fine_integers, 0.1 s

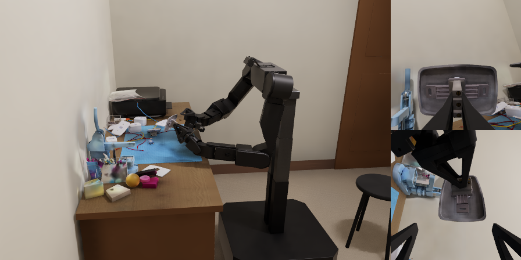R 460 -26 186, 73 65 19, -30 6 95, 98. L 484 57 198, 67 -40 62, -44 -89 -10, 10. Camera 561 1784 803, -10 -93 -34, -99 10 0
46022,-2628,18568,4729,15376,16666,9835,48415,5734,19833,11557,-3979,24913,1007

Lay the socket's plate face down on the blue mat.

47247,-1207,19465,4622,15236,16855,10000,48414,5727,19838,11553,-3983,24916,0
